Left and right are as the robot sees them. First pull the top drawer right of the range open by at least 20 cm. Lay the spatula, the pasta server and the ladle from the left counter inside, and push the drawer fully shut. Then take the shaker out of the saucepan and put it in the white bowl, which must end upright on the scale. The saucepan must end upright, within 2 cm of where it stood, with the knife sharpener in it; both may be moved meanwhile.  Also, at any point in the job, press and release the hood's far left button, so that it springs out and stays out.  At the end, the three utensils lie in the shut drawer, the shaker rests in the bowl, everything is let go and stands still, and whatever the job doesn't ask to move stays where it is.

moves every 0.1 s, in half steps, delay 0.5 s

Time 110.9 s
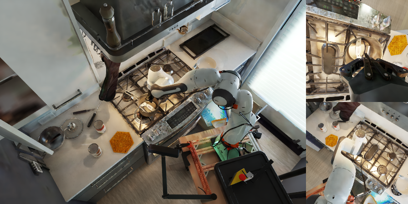C562 R497842434491599485437483425000e598726393

R483580490
R482584492
R482576494
R483566496
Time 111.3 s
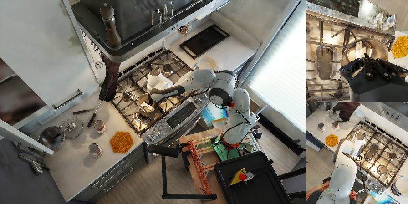C562 R496853432491598485438482424000e594729396

R485546499
R486528503505502503500
R487516507505502503500
R487512507507502503500
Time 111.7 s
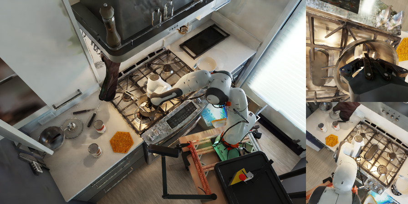C562 R495863430491598484438482423000e591733398

R487514507505502503500
R487514507505504503500
R492514510510504498500
R495512514513504495500
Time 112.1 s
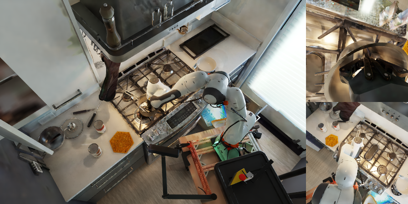C562 R494868429491598484439482423000e589735400

R498510517516504490500
R496508517518504490500
R498506517520504487500
R500504518520504487500
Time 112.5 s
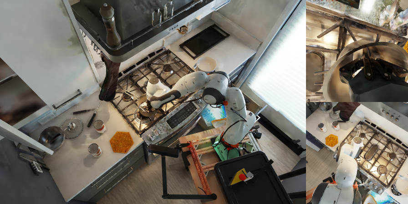C562 R494868429491598485439483423000e588736399

R502502518519504485500
R504502518517504484500
R506502517517504484500
R506502517517504484500
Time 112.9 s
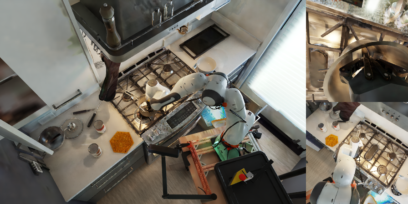C562 R494869431495600494439492421000e586736397

R503504514511504487500
R501504512508504492500
R500506510505504495500
R500506510503504495500
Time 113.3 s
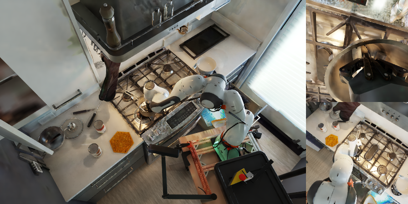C562 R495869433501600503439503421000e584736394

R499486502501504496500
R495466497501504496500
R492458492493512504500
R492452485484520512500
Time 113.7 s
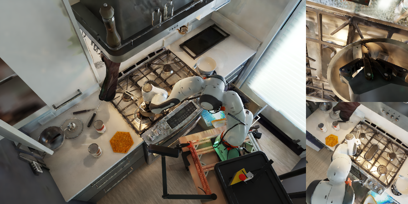C562 R496869435505600508439509421000e583736392

R491454479474524520537
R493456479469522526537
R494462481468516528533
R492468483468512530525
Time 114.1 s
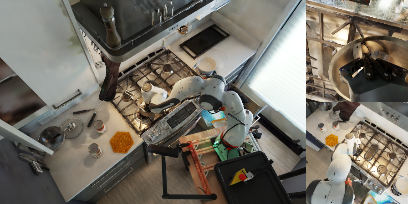C562 R495867435505600508438509422000e584736392

R488476484470508530516
R487480487476504528507
R487484487479504525500
R485486487481502523500
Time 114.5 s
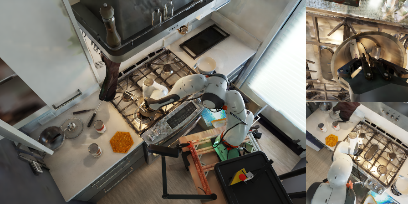C562 R492861434495600495430493429021e587734394

R485488487481502523500
R483490490481502523500
R486496493486502518500
R491502496493502512500
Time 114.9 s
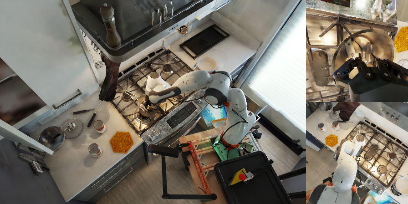C562 R489858433482597481430474433038e591733398

R493506496496502507500
R492506494497502505500
R492506494497504505500
R495506497499504504500
